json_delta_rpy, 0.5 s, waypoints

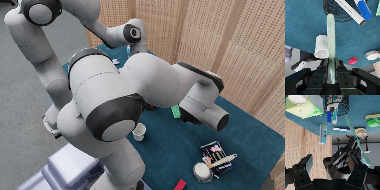R 390 -141 270, 17 90 -40, -98 19 0, 60. L 344 9 213, -37 -58 -73, 75 -64 13, 9. Camera -122 -538 1010, 41 48 -77, 76 -65 0

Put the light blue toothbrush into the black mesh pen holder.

{"right": {"position": {"x": 0.1, "y": 0.1, "z": -0.1}, "rotation": {"roll": 0.0, "pitch": -0.1, "yaw": -0.1}, "grip": 0.70}, "left": {"position": {"x": 10.1, "y": 5.0, "z": -24.4}, "rotation": {"roll": -0.1, "pitch": -0.3, "yaw": 0.0}, "grip": 0.00}}
